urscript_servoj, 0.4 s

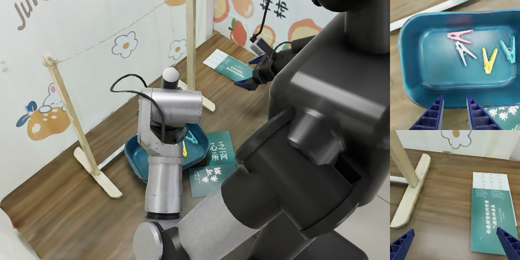R joints 24 -13 7 -134 -12 48 -93, 338 -223 106, 79 11 -60, 15 -99 2, 103. L joints -24 37 -22 -128 36 105 62, 328 170 133, 28 -10 -96, -36 -93 -1, 30. Camera -40 459 929, 36 -41 -84, -76 -65 0
servoj([0.4224, -0.2252, 0.1244, -2.3393, -0.2041, 0.8412, -1.6273]) # right
rq_move(0) # right
servoj([-0.4148, 0.6396, -0.3856, -2.2423, 0.6290, 1.8395, 1.0907]) # left
rq_move(181) # left

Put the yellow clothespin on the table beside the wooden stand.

servoj([-0.7498, 0.4598, -0.6407, -1.7783, 0.7401, 1.8995, 1.0087]) # left
rq_move(184) # left
